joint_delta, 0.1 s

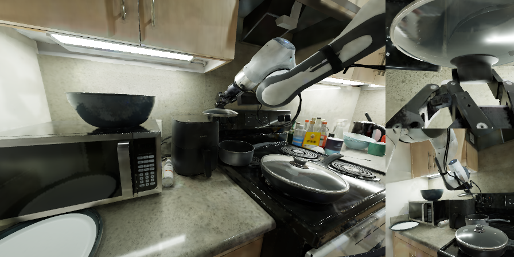R joints -35 20 35 -104 -46 175 34, 803 14 323, 83 3 -56, -5 100 -3, 41. Camera 262 427 331, 88 -42 -21, -42 -91 3

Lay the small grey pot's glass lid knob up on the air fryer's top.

R567562466593478472523460
